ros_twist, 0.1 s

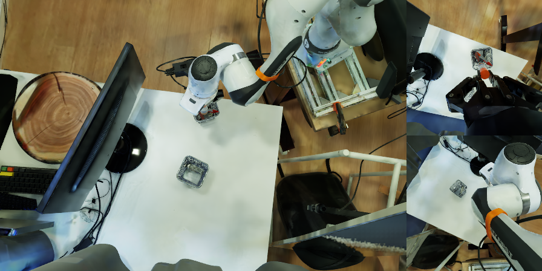R 491 94 230, 2 1 -100, -99 13 -2, 27. Camera 602 420 1529, -6 -17 -98, -94 33 0

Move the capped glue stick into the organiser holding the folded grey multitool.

twist: {linear: {x: 0.050, y: 0.083, z: -0.002}, angular: {x: -0.02, y: 0.01, z: -0.19}}
gripper: {position: 0.000}
